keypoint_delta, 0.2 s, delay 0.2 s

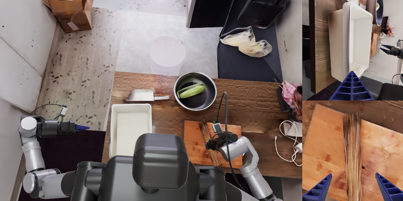R 354 1216 191, -8 94 32, 97 -1 25, 80. L -334 1150 251, 85 50 18, 50 -86 6, 0. Camera 1335, 0 94 33, 100 0 0

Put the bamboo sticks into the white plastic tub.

R504541493500496510491498507 L500500500500500500500500500
